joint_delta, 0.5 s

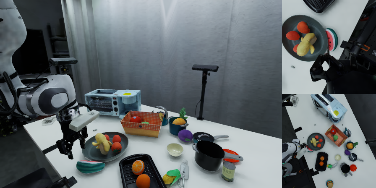R joints -7 -5 37 -167 0 164 -81, 302 157 99, 2 -3 -100, -93 -36 -1, 68. Camera 110 -418 499, 71 65 -27, 66 -75 -5

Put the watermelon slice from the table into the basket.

R477536513505407523570499
